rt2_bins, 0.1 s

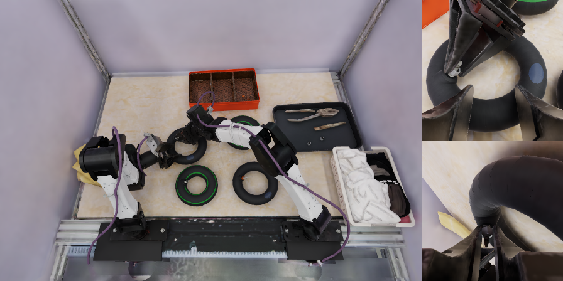R 374 185 47, 37 60 -71, -49 -53 -69, 14. L 308 196 53, 57 -82 -12, -82 -57 2, 50. Camera -160 10 979, 48 4 -88, 1 -100 -4

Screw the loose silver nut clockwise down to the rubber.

0 128 128 128 128 128 128 138 128 128 128 128 128 128 105
